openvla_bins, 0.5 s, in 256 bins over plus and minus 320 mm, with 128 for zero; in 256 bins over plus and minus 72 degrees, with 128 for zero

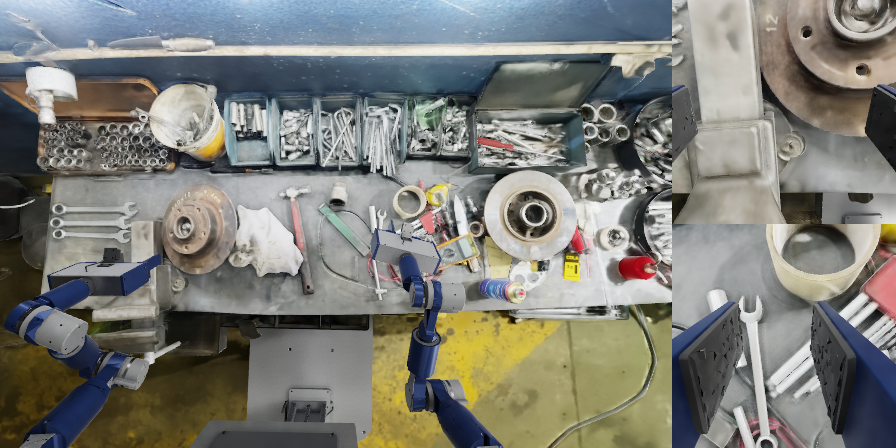R 170 10 956, 4 -42 91, 97 24 7, 34. L -485 87 855, 4 -20 98, 100 0 -4, 86. Camera 1057, 0 -11 -99

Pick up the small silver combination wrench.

116 137 130 123 135 113 95 128 128 128 128 128 128 255
